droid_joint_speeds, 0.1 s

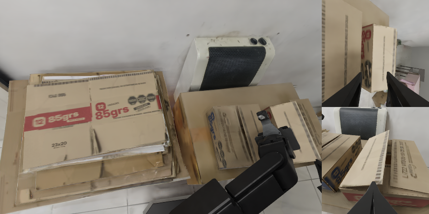R joints 29 35 4 -102 -30 1 -2, 309 -318 123, 93 19 -32, 20 -98 -1, 0. L joints 31 -1 -57 91 90 52 -19, 417 -152 178, 42 -66 -62, 4 -67 75, 39. Camera 315 322 733, 38 -15 -92, -12 -99 11

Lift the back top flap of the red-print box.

[0.01, 0.01, 0.01, 0.05, 0.01, 0.02, -0.07, 1.00, 0.00, 0.00, 0.00, 0.00, 0.00, 0.00, 0.00, 0.60]
